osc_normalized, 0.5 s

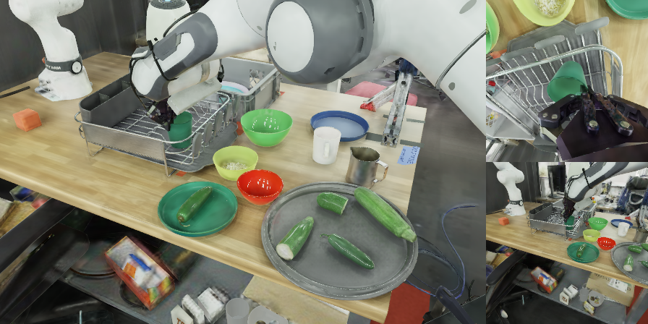R 834 197 126, 32 1 -95, -40 91 -12, 6. Camera -47 369 602, 76 -33 -56, -40 -92 0

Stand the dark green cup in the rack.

[0.002, 0.004, 0.008, 0.000, -0.003, -0.003, 0.93]
